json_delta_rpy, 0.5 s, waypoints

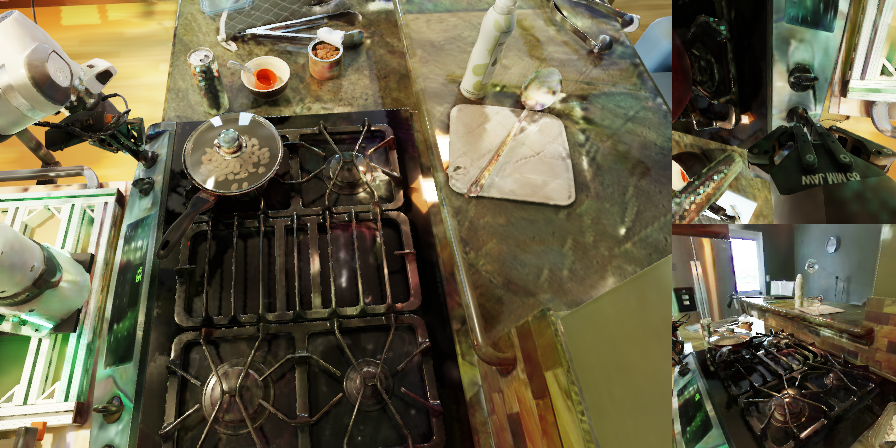R 150 297 5, 31 -8 -95, -95 -6 -30, 15. Camera 559 -309 798, 3 46 -89, 100 -5 0

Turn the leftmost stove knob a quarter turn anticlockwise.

{"arm": {"position": {"x": 1.1, "y": 0.6, "z": 0.8}, "rotation": {"roll": -0.7, "pitch": -1.0, "yaw": 0.4}, "grip": 0.47}}
